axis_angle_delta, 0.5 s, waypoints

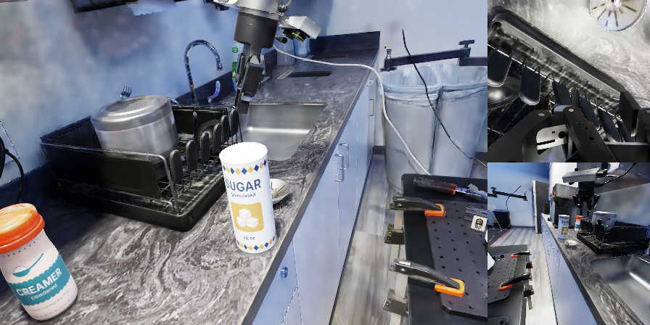R 517 -12 207, 28 17 -95, -50 86 1, 38. Camera 275 533 383, 38 -81 -46, -92 -36 -13

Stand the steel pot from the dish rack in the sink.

position: 9.8 -1.8 2.5; rotation: 0.31 -0.66 0.68 4.1; gripper: 3.9
